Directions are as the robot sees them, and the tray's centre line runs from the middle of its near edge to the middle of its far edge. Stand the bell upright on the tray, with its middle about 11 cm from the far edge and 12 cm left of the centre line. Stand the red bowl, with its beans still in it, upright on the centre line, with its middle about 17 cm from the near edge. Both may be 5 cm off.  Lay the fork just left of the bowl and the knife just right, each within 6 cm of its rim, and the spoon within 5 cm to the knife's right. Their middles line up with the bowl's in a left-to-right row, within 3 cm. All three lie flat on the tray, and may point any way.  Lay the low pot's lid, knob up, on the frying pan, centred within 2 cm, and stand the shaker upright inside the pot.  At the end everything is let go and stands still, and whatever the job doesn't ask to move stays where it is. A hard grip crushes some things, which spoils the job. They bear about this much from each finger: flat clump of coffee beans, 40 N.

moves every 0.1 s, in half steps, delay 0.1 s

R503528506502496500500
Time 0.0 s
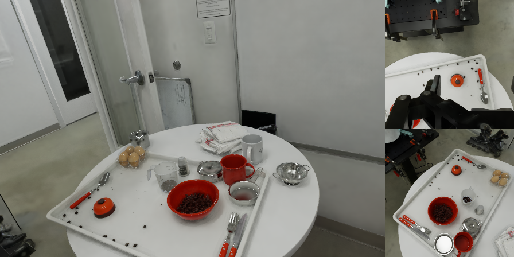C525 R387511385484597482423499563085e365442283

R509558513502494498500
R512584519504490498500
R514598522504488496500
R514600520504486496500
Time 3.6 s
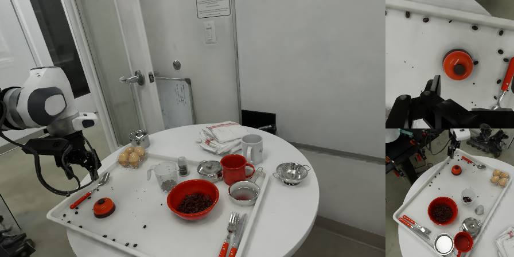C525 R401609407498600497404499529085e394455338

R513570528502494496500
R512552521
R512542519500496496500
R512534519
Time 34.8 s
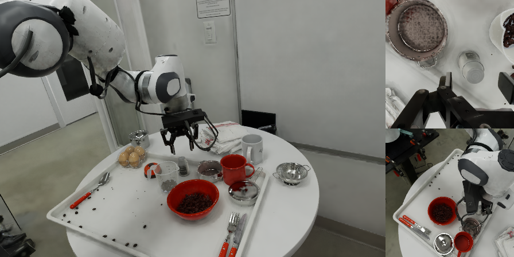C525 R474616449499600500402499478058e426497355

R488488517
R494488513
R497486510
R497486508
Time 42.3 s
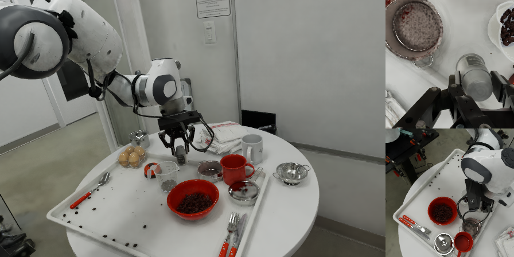C525 R473618450501600498402501480038e424498357

R497496506
R497498506
R498500504
hold
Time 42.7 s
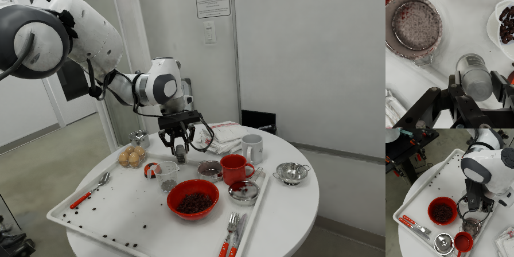C525 R473618451500600499402500480038e425498356

hold
hold
hold
hold
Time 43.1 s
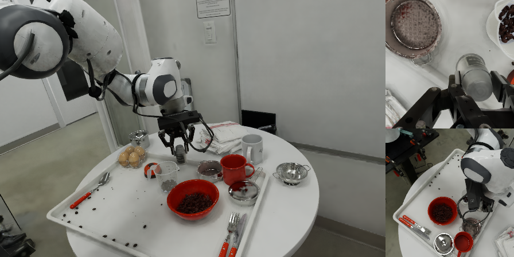C525 R472618451500600499402500480038e425498356

R523480491
R542460483
R574440470
R593428458
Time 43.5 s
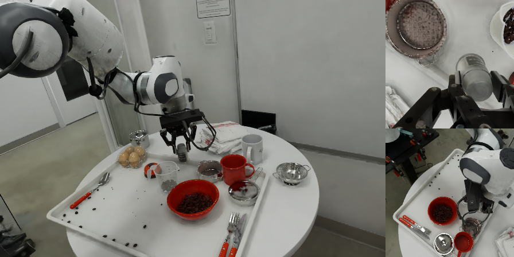C525 R477614450501600501402501480038e426497355

R598448453
R596474457
R572496468
R548530483
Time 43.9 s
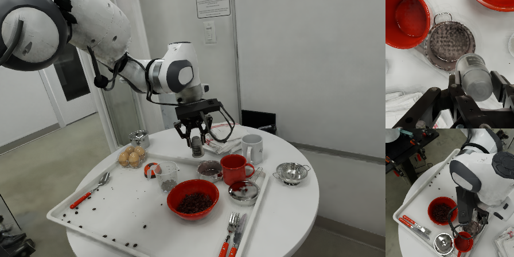C525 R492607442501600501402501480038e430495351

R533558496
R520578504
R515588508
R517568510
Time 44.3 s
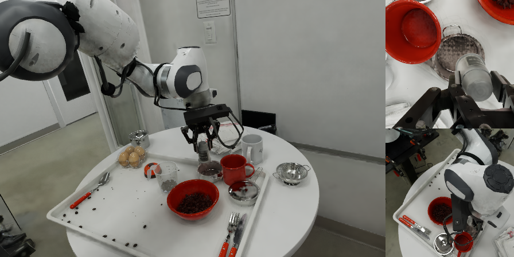C525 R494614439499600500402499480038e432499350

R519560512
R519554514
R519550514
R517542514
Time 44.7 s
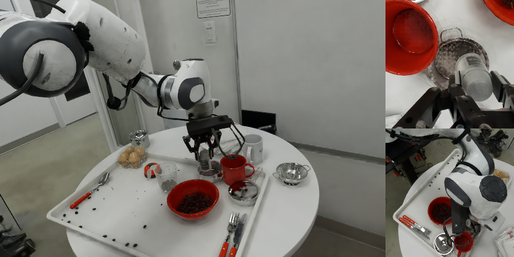C525 R494621439498600500402498480038e433505351

R517540514
R515536514
R515534512
R515534512
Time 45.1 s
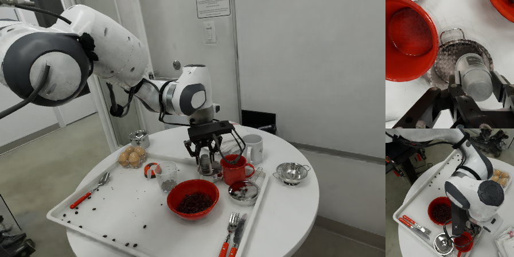C525 R494625440498600500402498480038e433508352

R515534512
R515534512
R515532510
R515526510
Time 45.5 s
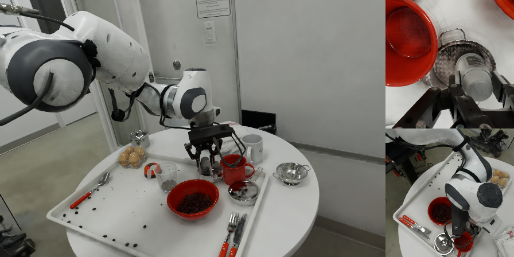C525 R494628440498600500402498480038e433510352

R515520510
R515514510
R515512510
R513512510
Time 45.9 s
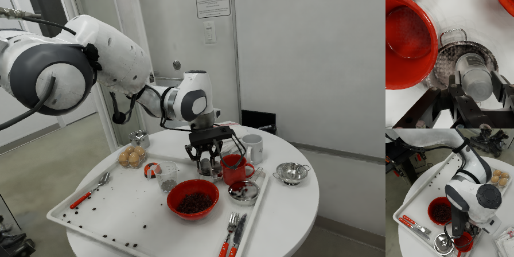C525 R495629440498600500402498480038e433512353

R511512509
R509508507
R510502503
R506500499
